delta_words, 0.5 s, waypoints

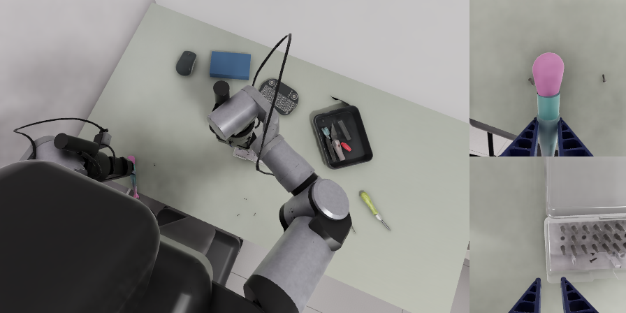R 1 834 171, 0 100 0, 95 0 -32, 19. L -340 845 84, 19 98 5, 96 -20 20, 18. Camera 885, 0 99 16, 100 0 0

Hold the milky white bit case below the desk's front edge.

R left 2 down 9 away 2 tipaway 0 close 1 L left 9 down 3 near 4 cw 1 tipleft 1 close 18
